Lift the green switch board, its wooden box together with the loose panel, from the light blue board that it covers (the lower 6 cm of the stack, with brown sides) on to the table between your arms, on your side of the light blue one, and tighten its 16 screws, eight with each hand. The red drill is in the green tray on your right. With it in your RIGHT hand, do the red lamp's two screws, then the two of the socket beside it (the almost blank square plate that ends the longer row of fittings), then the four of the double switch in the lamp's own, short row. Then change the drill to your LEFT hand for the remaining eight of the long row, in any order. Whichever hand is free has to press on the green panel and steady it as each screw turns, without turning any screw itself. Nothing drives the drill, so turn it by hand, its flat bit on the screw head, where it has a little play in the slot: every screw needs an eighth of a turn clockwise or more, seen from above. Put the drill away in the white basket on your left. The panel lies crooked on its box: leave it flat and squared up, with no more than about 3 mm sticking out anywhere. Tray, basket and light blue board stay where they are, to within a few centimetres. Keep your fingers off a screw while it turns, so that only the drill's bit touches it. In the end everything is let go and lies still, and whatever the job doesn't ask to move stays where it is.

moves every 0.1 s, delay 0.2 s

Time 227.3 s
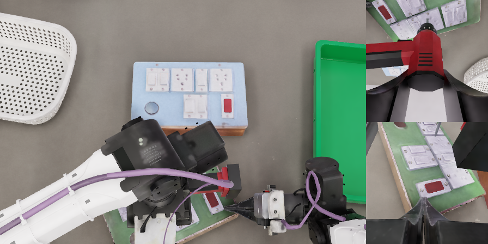C567 R527723296402520503497472596000 L495685300503600504400503492044

R509520495491506493500 L474497497496433492490
R509520495491506493500 L473497495496424491490
R509520495491506493500 L476493492497419489490
R509520495491506493500 L479492489497416488490
R509520495491506493500 L484494487497419489490
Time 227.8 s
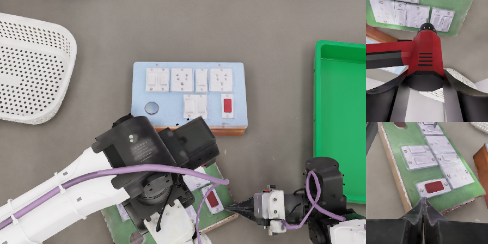C567 R527723296402520503497472596000 L487686299502600504427504432044

R509520495491506493500 L488496486497421490490
R509520495491506493500 L496502489496437493490
R509520495491506493500 L502508493496452496490
R509520495491506493500 L505509497496470498490
R509520495491506493500 L506511501496481500490
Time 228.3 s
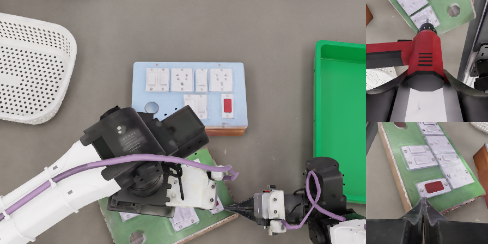C567 R527723296402520503497472596000 L483687295504600504494505400044

R509520495491506493500 L505510502497489500490
R509520495491506493500 L503506502498492500490
R509520495491506493500 L502501502499494498490
R509520495491506493500 L500500501499495499490
R509520495491506493500 L500500501499496499490
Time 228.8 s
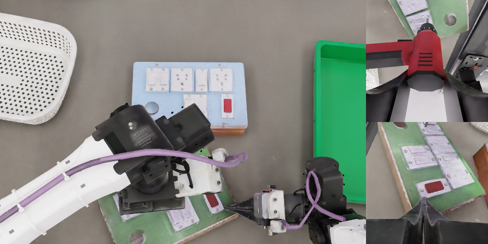C567 R527723296402520503497472596000 L484690295502600503512502401044

R509520495491506493500 L500500501499496499490
R509520495491506493500 L500500501499497499490
R509520495491506493500
R509520495491506493500
R509520495491506493500
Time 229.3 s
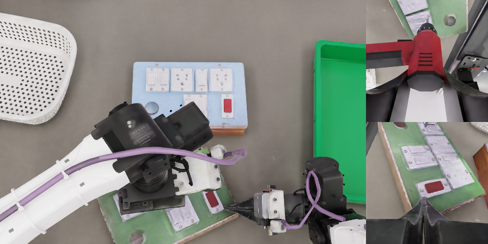C567 R527723296402520503497472596000 L484690295503600502515502401044

R509520495491506493500
R509520495491506493500
R509520495491506493500
R509520495491506493500
R509520495491506493500
R509520495491506493500 L501501501
R509520495491506493500 L501504502499500501490
R509520495491506493500 L502506502
R509520495491506493500 L502508502498500503490
R509520495491506493500 L502508502498500503490
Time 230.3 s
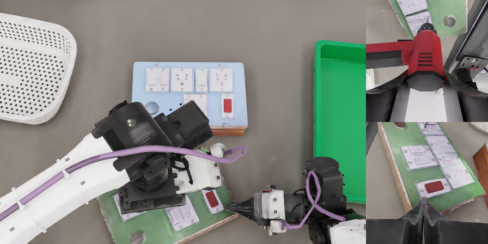C567 R527723296402520503497472596000 L485690295503600501515501401044

R509520495491506493500 L501509501498500503490
R509520495491506493500 L501511501498500504490
R509520495491506493500 L502513501497500504490
R509520495491506493500 L501513501497500504490
R509520495491506493500 L501513501497500504490
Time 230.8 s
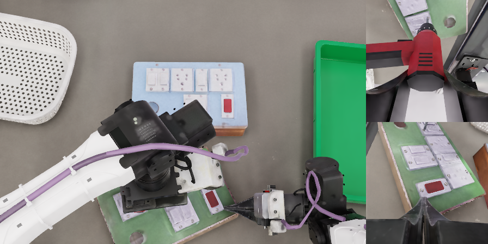C567 R527723296402520503497472596000 L485691295501600500515500401044

R509520495491506493500 L501513501498500503490
R509520495491506493500 L501513501498500503490
R509520495491506493500 L501513501498500503490
R509520495491506493500 L501513501498500503490
R509520495491506493500 L501513501498500503490
R509520495491506493500 L501513501498500503490
R509520495491506493500 L501513501498511504490
R509520495491506493500 L501513501497521504490
R509520495491506493500 L502513502497542504490
R509520495491506493500 L503513502497559504490
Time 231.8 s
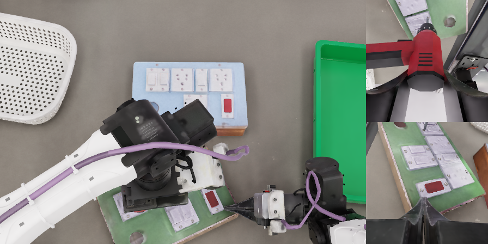C567 R527723296402520503497472596000 L485691296501600500511499401044

R509520495491506493500 L504513501497573504490
R509520495491506493500 L504513501497580503490
R509520495491506493500 L504513501497583503490
R509520495491506493500 L504513501496585503490
R509520495491506493500 L504513501496581503490
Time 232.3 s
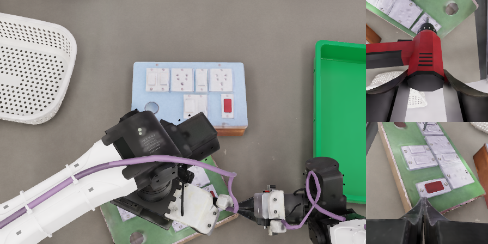C567 R527723296402520503497472596000 L485691296499600498450498414044

R509520495491506493500 L503513500496576503490
R509520495491506493500 L499499497501555499490
R509520495491506493500 L494484494505536494490
R509520495491506493500 L490476492507520491490
R509520495491506493500 L487468491508511489490
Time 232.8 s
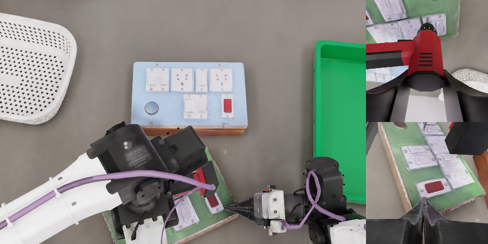C567 R527723296402520503497472596000 L486691297498600498402498481044

R509520495491506493500 L487471495507498490490
R509520495491506493500 L487480499504488492490
R509520495491506493500 L484491504500466495490
R509520495491506493500 L480497508497447496490
R509520495491506493500 L478497508496431495490
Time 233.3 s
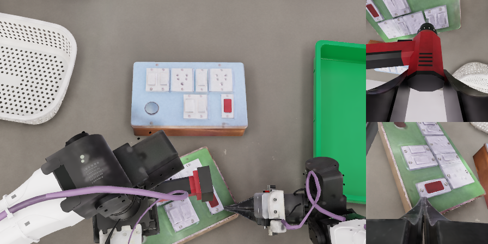C567 R527723296402520503497472596000 L482684296507600504402508479044

R509520495491506493500 L479497507495421495490
R509520495491506493500 L483494504496416494490
R509520495491506493500 L486492501497413493490
R509520495491506493500 L490492497497412493490
R509520495491506493500 L493493495496411493490
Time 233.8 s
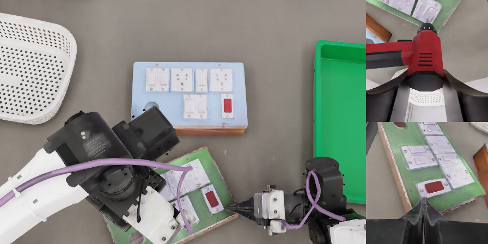C567 R527723296402520503497472596000 L476686299506600504445506416044

R509520495491506493500 L498493496496411494490
R509520495491506493500 L502494497496411494490
R509520495491506493500 L506493500496411494490
R509520495491506493500 L509493501496411494490
R509520495491506493500 L512494506496414494490
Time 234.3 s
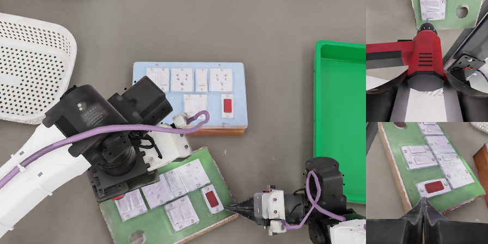C567 R527723296402520503497472596000 L475686299506600505554501416044

R509520495491506493500 L513495509496417495490
R509520495491506493500 L513501510495433498490
R509520495491506493500 L513506511494448501490
R509520495491506493500 L509508507495468502490
R509520495491506493500 L506507503495482503490
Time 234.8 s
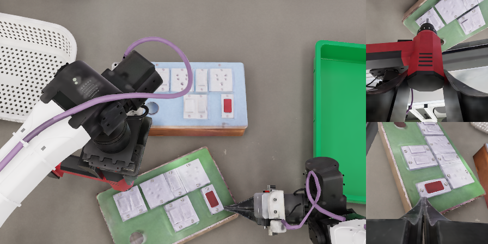C567 R527723296402520503497472596000 L479687304505600506599496484044

R509520495491506493500 L501501499498491501490
R509520495491506493500 L499495497499495500490
R509520495491506493500 L497492496
R509520495491506493500 L497492496
R509520495491506493500 L497493496
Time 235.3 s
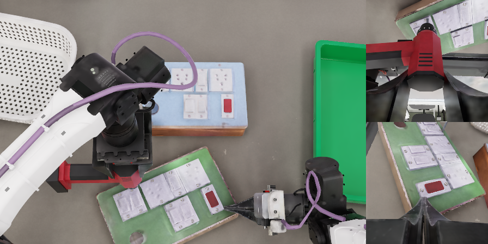C567 R527723296402520503497472596000 L482691306502600502600498505044

R509520495491506493500 L497493496
R509520495491506493500 L497493496
R509520495491506493500 L496493496
R509520495491506493500 L497493496
R509520495491506493500 L497494496
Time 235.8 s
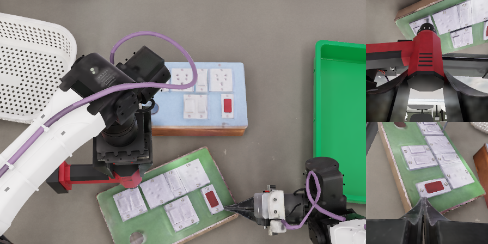C567 R527723296402520503497472596000 L482691306502600502600498506044

R509520495491506493500 L498495497
R509520495491506493500 L498496498
R509520495491506493500 L499497498
R509520495491506493500 L500498499
R509520495491506493500
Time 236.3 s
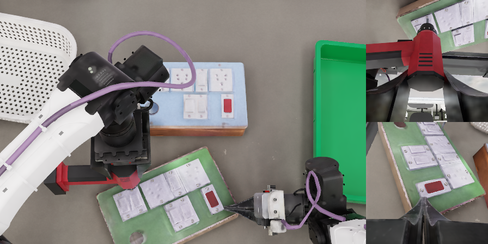C567 R527723296402520503497472596000 L481690306501600502600499506044

R509520495491506493500
R509520495491506493500
R509520495491506493500
R509520495491506493500
R509520495491506493500
R509520495491506493500
R509520495491506493500
R509520495491506493500
R509520495491506493500
R509520495491506493500
R509520495491506493500
R509520495491506493500
R509520495491506493500
R509520495491506493500
R509520495491506493500 L500501501
R509520495491506493500
R509520495491506493500 L499501501
R509520495491506493500 L499501501500499500490
R509520495491506493500 L499501501
R509520495491506493500
R509520495491506493500
R509520495491506493500
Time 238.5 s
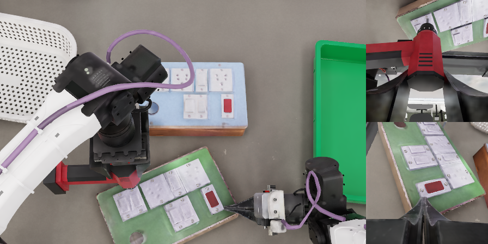C567 R527723296402520503497472596000 L481689306502600503600498506044

R509520495491506493500
R509520495491506493500
R509520495491506493500
R509520495491506493500
R509520495491506493500
R509520495491506493500
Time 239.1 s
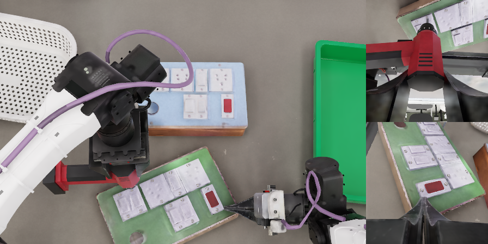C567 R527723296402520503497472596000 L481690306502600502600498507044

R509520495491506493500
R509520495491506493500
R509520495491506493500
R509520495491506493500
R509520495491506493500 L500502501499500501490
R509520495491506493500 L501505501
R509520495491506493500 L501507502498500502490
R509520495491506493500 L501510502497500502490
R509520495491506493500 L502512502496500503490
R509520495491506493500 L502514503496500504490
R509520495491506493500 L502515503495500504490
R509520495491506493500 L502515502495500504490
R509520495491506493500 L502514502496500504490
R509520495491506493500 L502514502496500504490
R509520495491506493500 L502514502496500504490
R509520495491506493500 L502514502496500504490
R509520495491506493500 L502514502496500504490
R509520495491506493500 L502514502496500504490
R509520495491506493500 L502514502496500504490
R509520495491506493500 L502514502496500504490
R509520495491506493500 L502514502496500503490
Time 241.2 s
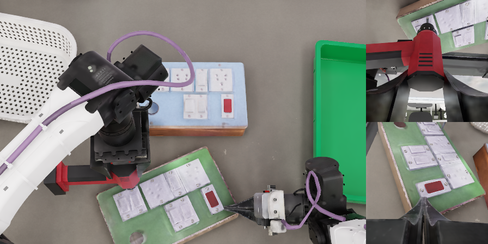C567 R527723296402520503497472596000 L481691306501600501600499507044

R509520495491506493500 L502514502496500503490
R509520495491506493500 L502514502496500503490
R509520495491506493500 L502514502496511503490
R509520495491506493500 L501514502497522503490
R509520495491506493500 L501514502497545502490
R509520495491506493500 L501514502497564502490
R509520495491506493500 L501514503498578502490
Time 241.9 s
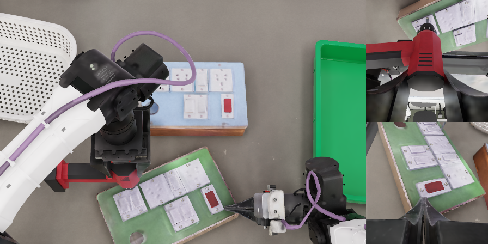C567 R527723296402520503497472596000 L481691306502600500600498496044

R509520495491506493500 L502514503498586502490
R509520495491506493500 L502514503498589503490
R509520495491506493500 L503514505497591503490
R509520495491506493500 L504514506497586503490
R509520495491506493500 L504514506496581503490
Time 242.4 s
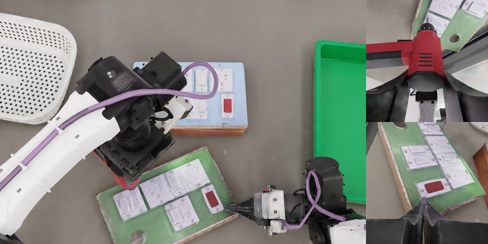C567 R527723296402520503497472596000 L480691306502600500566499425044

R509520495491506493500 L500499502501558501490
R509520495491506493500 L495485498506538497490
R509520495491506493500 L492477494508521494490
R509520495491506493500 L491469493510512491490
R509520495491506493500 L491471494509501491490
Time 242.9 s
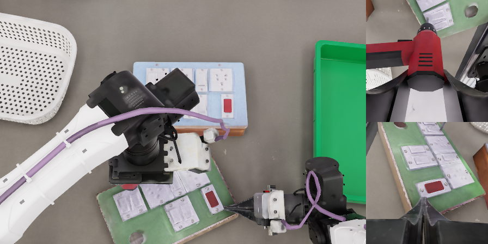C567 R527723296402520503497472596000 L479691306501600499498499400044

R509520495491506493500 L491478495508493493490
R509520495491506493500 L488490494504479496490
R509520495491506493500 L485500494500468498490
R509520495491506493500 L489506498499469500490
R509520495491506493500 L494508503500475500490
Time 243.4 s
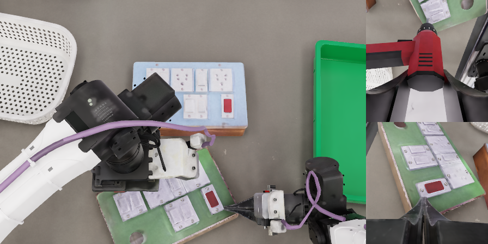C567 R527723296402520503497472596000 L475686302505600502508502400044

R509520495491506493500 L502505505501486500490
R509520495491506493500 L506506506501493500490
R509520495491506493500 L506504507502496500490
R509520495491506493500 L505503507502498500490
R509520495491506493500 L504500507503499499490
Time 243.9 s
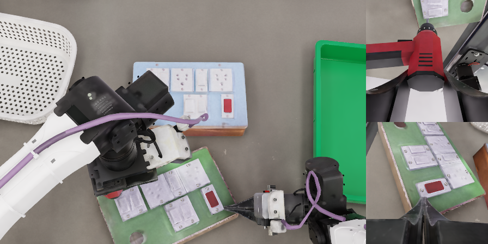C567 R527723296402520503497472596000 L473689301501600499528499404044

R509520495491506493500 L503498506503500499490
R509520495491506493500 L503498506503500499490
R509520495491506493500 L503498506503500499490
R509520495491506493500 L503498506503500499490
R509520495491506493500 L503498505
R509520495491506493500 L502498504
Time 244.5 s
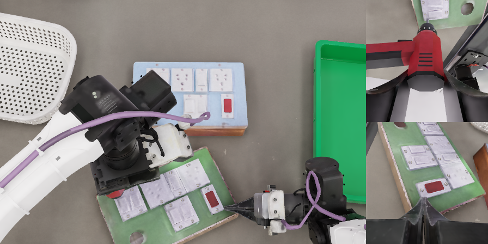C567 R527723296402520503497472596000 L474690302502600500529499404044

R509520495491506493500 L501498503
R509520495491506493500 L501498502
R509520495491506493500 L500498502
R509520495491506493500 L500498502
R509520495491506493500 L500498501
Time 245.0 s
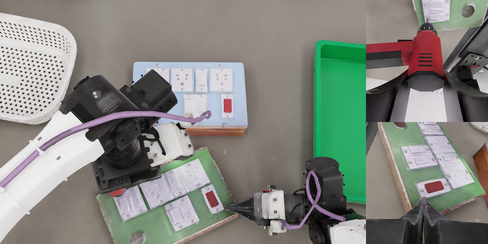C567 R527723296402520503497472596000 L474690303502600500529500404044

R509520495491506493500
R509520495491506493500
R509520495491506493500
R509520495491506493500
R509520495491506493500 L501503500499500501490
R509520495491506493500 L501506501498500502490
R509520495491506493500 L502509501497500502490
R509520495491506493500 L502511501497500503490
